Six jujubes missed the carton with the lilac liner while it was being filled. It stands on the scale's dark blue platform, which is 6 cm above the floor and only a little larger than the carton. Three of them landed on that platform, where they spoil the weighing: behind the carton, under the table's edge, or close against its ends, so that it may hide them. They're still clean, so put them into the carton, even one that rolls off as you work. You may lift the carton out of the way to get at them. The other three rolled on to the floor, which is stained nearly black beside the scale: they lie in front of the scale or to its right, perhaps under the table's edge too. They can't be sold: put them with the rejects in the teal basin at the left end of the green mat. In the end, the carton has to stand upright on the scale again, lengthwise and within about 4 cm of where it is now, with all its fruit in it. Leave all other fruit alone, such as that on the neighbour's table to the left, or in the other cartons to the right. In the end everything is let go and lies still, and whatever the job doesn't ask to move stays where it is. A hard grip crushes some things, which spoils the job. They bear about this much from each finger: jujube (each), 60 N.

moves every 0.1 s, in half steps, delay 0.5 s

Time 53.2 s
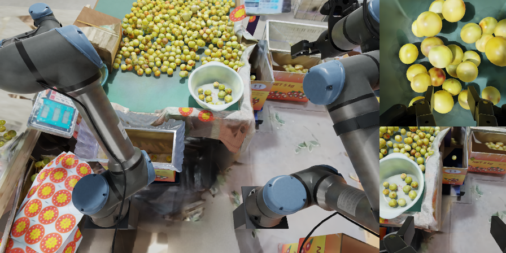C560 R597632388500586551600500500088 L368717452498600501437500422043

L692472386502550507500
L660484377505548505500
L651494356505550505500
L680494312506562508500
L620502349504548507500
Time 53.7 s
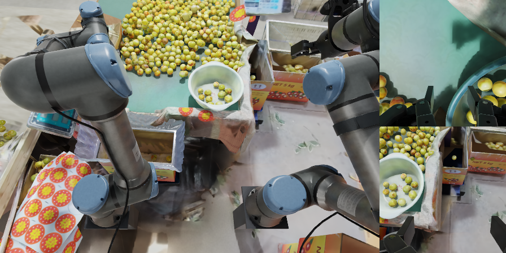C560 R597632388500586551600500500088 L421705437493600504412496453043

L569506403503530505500
L529504458499514502500
L507502490
hold
hold
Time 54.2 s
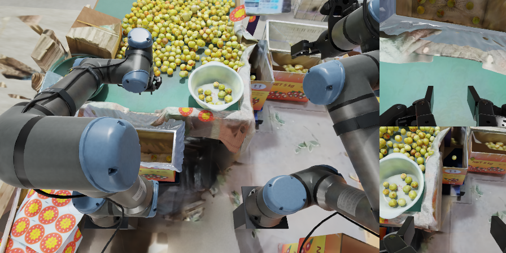C560 R597632388500586551600500500088 L461702403491599511401491495043

hold
L534562474491500495500
L599686399473502486500
L591670407474502488500
L598702345466502488500
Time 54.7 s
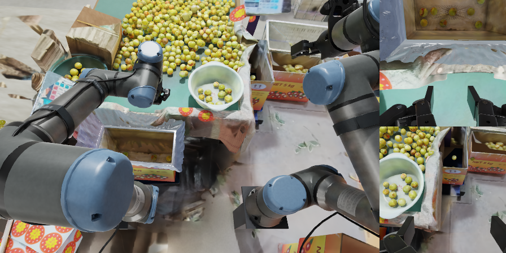C560 R597632388500586551600500500088 L467702394490599512401490504043

L569654353471500494500
L554628370474500495500
L512530466494498498500
hold
hold
hold
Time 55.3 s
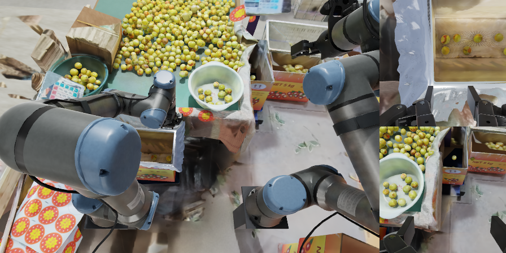C560 R597632388500586551600500500088 L484736373498600495400498506043

hold
L500512500500500500491
L501524498500502500491
L501528498499502502493
L501528498500502500492
